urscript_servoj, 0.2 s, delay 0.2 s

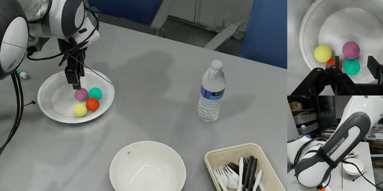R joints 15 44 12 -91 -11 133 87, 632 286 85, -1 0 -100, 83 56 -1, 53. Camera 105 -353 835, 56 43 -71, 61 -79 0
servoj([0.2540, 0.7642, 0.2027, -1.5910, -0.1967, 2.3258, 1.5250])
rq_move(104)

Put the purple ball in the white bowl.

servoj([0.2630, 0.8357, 0.1931, -1.5589, -0.2065, 2.3652, 1.5281])
